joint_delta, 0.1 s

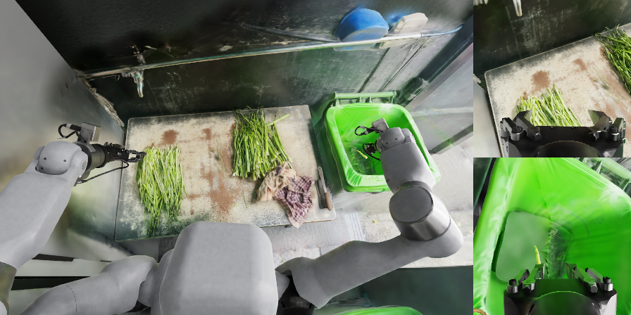R joints -96 -46 21 74 95 -29 -21, 561 -631 177, 38 -28 -88, 31 -86 41, 33. L joints 47 66 -10 -119 -133 33 24, 412 326 337, 52 -16 -84, -26 -97 3, 88. Camera 54 -50 1112, 41 1 -91, 6 -100 1

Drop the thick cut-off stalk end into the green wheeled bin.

R533453452490523509449511
